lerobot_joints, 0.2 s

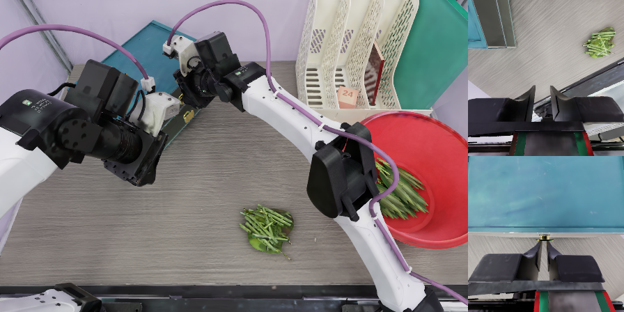R joints 38 146 138 -27 -16 -11, 500 138 133, 45 70 -55, 84 -54 -1, 12. L joints -25 77 76 -65 3 7, 250 186 205, 34 -23 -91, -54 -84 1, 30. Camera -7 4 707, 50 2 -86, 1 -100 -2
{"right_j1.pos": 38.0, "right_j2.pos": 146.3, "right_j3.pos": 137.9, "right_j4.pos": -26.6, "right_j5.pos": -15.6, "right_j6.pos": -10.7, "right_grip.pos": 14, "left_j1.pos": -25.0, "left_j2.pos": 77.4, "left_j3.pos": 76.1, "left_j4.pos": -64.5, "left_j5.pos": 3.0, "left_j6.pos": 7.1, "left_grip.pos": 35}

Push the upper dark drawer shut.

{"right_j1.pos": 37.7, "right_j2.pos": 143.6, "right_j3.pos": 133.1, "right_j4.pos": -23.8, "right_j5.pos": -15.8, "right_j6.pos": -10.8, "right_grip.pos": 13, "left_j1.pos": -25.0, "left_j2.pos": 77.4, "left_j3.pos": 76.1, "left_j4.pos": -64.5, "left_j5.pos": 3.0, "left_j6.pos": 7.1, "left_grip.pos": 35}
